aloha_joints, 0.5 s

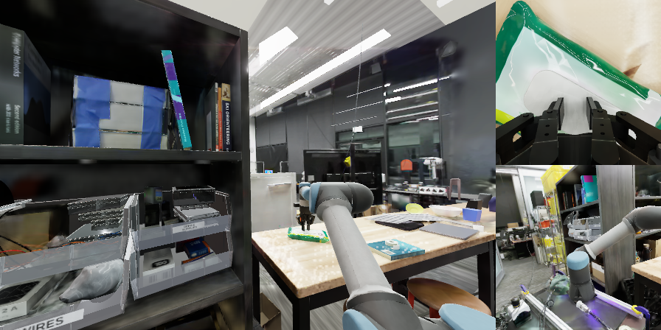R joints -215 -29 36 -97 -90 -22, 782 -387 51, 1 0 -100, -23 -97 0, 26. Camera -71 473 459, 89 -45 2, -45 -89 -1
[-3.756, -0.513, 0.624, -1.689, -1.571, -0.379, 0.31]

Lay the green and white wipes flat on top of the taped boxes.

[-3.780, -0.644, 0.875, -1.799, -1.573, -0.341, 0.31]
